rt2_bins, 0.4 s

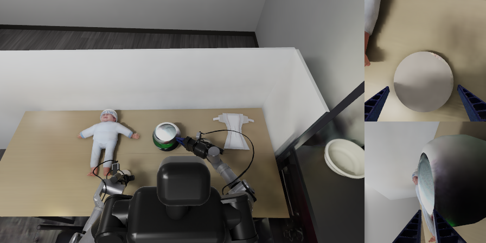R 506 3 151, 63 75 -23, -14 -18 -97, 19. L 287 363 40, 50 9 -86, 19 -98 0, 102. Camera -93 -20 1284, 54 -1 -84, -2 -100 0

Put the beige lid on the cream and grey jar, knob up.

0 128 128 128 128 128 128 206 133 129 120 128 128 128 0
